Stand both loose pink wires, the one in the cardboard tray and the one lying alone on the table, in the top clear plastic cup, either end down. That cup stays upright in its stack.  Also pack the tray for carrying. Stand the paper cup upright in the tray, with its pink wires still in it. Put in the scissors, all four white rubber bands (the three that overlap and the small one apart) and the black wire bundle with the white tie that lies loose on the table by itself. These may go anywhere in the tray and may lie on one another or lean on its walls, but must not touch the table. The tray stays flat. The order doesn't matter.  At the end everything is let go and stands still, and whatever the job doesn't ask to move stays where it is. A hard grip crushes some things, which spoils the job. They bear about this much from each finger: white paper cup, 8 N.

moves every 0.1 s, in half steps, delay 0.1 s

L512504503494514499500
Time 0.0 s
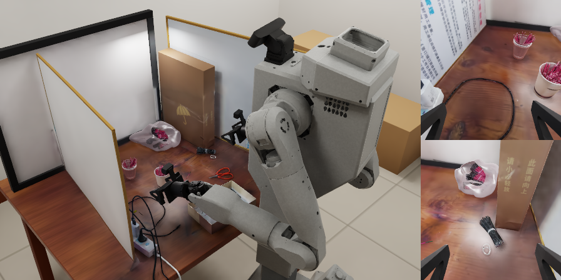C535 R522794689424537554557499582089e648782593 L450795592425536556559498580089e581782501

L524508505490528497500
L530510503486538501500
L521512495487530502500
L525514497486532501500
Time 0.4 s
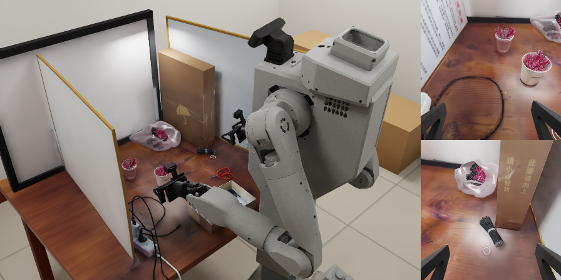C535 R522794689424537554557499582089e648782593 L455796595437539567573501568089e576781493

L520510500488526501500
L527510503487532502500
L520510500488526501500
L526512501487532502500
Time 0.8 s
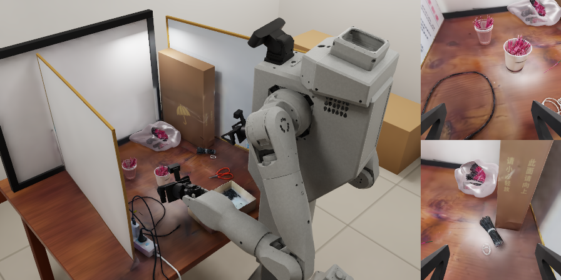C535 R522794689424537554557499582089e648782593 L461798596454545576587506549089e566778480

L520510500490526503500
L528514502486532505500
L519510499489526505500
L524512500486532505500
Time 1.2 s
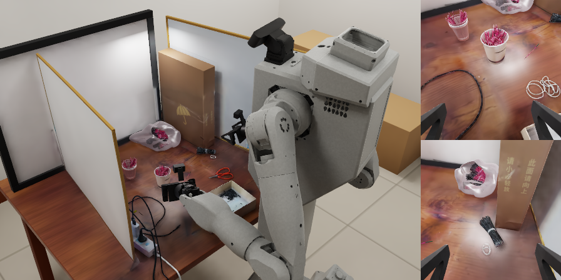C535 R522794689424537554557499582089e648782593 L467800596467549580594509533089e558775472

L517512500488524504500
L528514504485534506500
L532514504483542510500
L522512499486534508500
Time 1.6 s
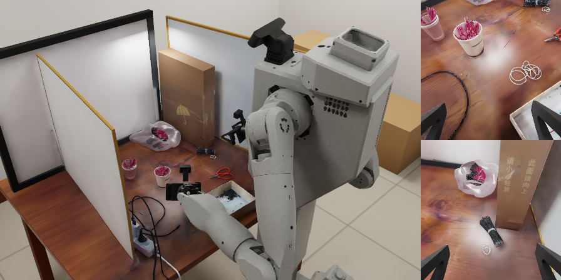C535 R522794689424537554557499582089e648782593 L476803598487557581599514506089e545770464

L519512499483534510460
L532518504479542512460
L549518509478550514466
L535516504478548518487
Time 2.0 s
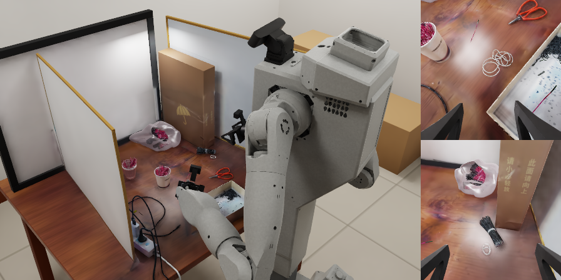C535 R522794689424537554557499582089e648782593 L485807599504565576596517480047e531766461

L530516508478546521500
L534516510476544522500
L530514511475534520500
L510504510483520517500
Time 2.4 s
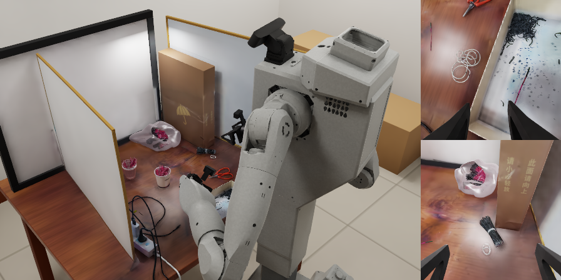C535 R522794689424537554557499582089e648782593 L495812600518578560582523447039e514762463

L509504513485518516500
L505506506486514515500
L526516508476514518500
L523518515466514527500
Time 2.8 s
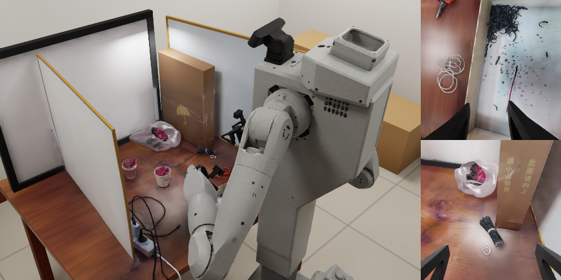C535 R522794689424537554557499582089e648782593 L500815601515588546570523433039e505765470

L541522522456518532500e443536595
L537518535457518539500e445544621
L531522537459516539500e455544622
L532526534463514537500e466542616
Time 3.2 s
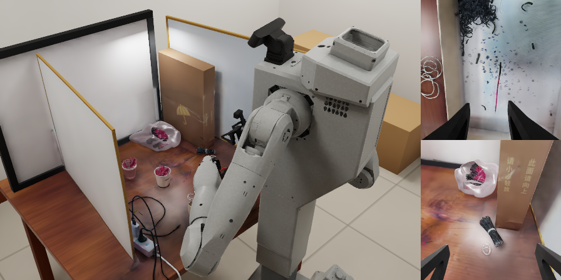C535 R522794689424537554557499582089e648782593 L508820602504597522559516421039e500769482

L517516527477508526500e477528584
L503502525492502513500e486512545
L488494514
L484502495
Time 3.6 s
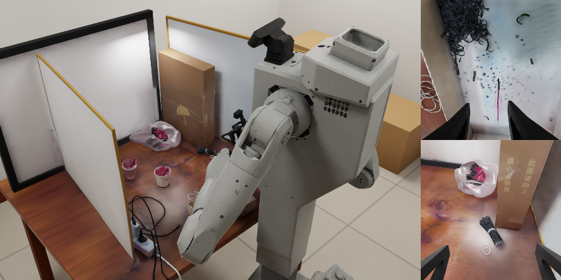C535 R522794689424537554557499582089e648782593 L512821608494599514554515417039e497774494

L489506491
L491506491
L493504490
L493504493
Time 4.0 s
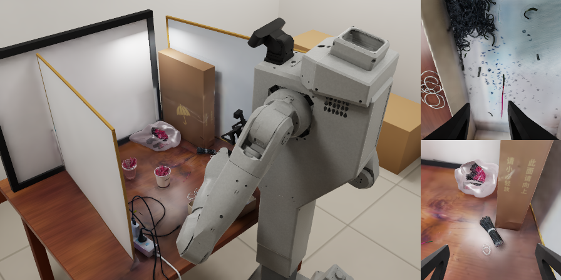C535 R522794689424537554557499582089e648782593 L511821608493599513554515417039e496773494

L495502496
hold
hold
hold
L502516496496500498478
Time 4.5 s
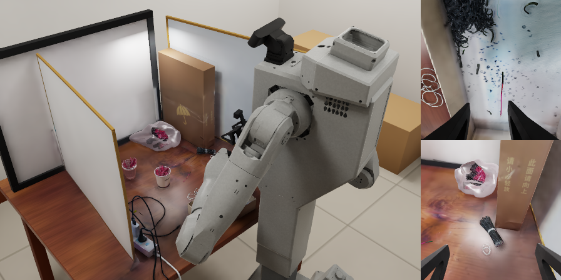C535 R522794689424537554557499582089e648782593 L510822607493599513555514417039e496773494

L505534494491500494478
L509552491487500492490
L510558490485500489500e535524511
L513550498490502490500e540526511
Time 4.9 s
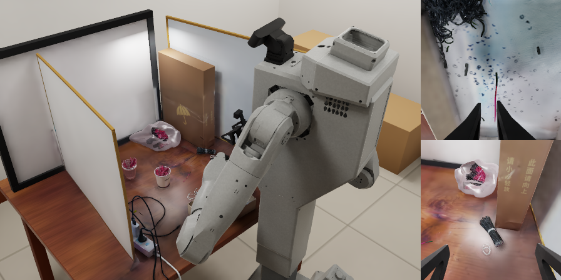C535 R522794689424537554557499582089e648782593 L509829604496600505556507417017e497774494

L520544500494500492500
L516530498496500495500
L507516503
L505510504
